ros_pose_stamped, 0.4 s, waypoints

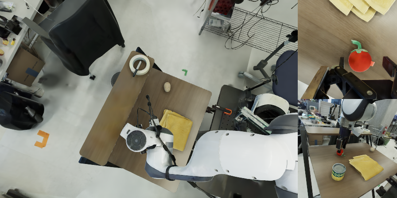R 670 197 50, -2 -1 -100, -57 82 1, 77. Camera 643 166 949, 9 -21 -97, -92 -38 0
pose: {position: {x: 0.6703, y: 0.1975, z: 0.0504}, orientation: {x: 0.296, y: -0.955, z: -0.001, w: 0.012}}
gripper: {position: 0.0767}

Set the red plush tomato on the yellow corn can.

pose: {position: {x: 0.6795, y: 0.2013, z: 0.0264}, orientation: {x: 0.295, y: -0.956, z: -0.001, w: 0.000}}
gripper: {position: 0.0763}
